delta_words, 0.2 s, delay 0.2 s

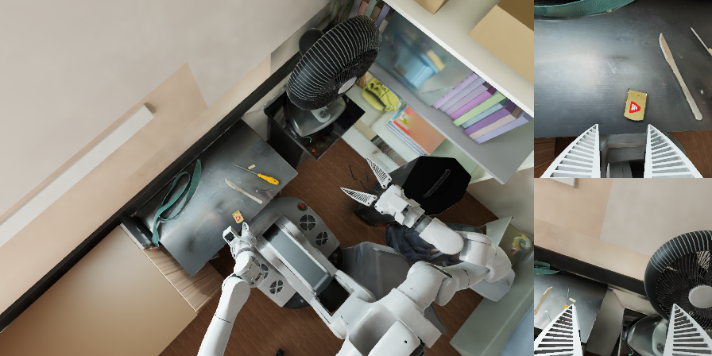R 303 953 218, -66 33 68, 61 -30 74, 119. L -124 1236 38, -19 89 41, 75 -14 65, 58. Camera 1300, 0 98 21, 100 0 0

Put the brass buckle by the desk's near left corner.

R close 1 L right 2 away 15 tipnear 3 cw 4 tipleft 1 close 5
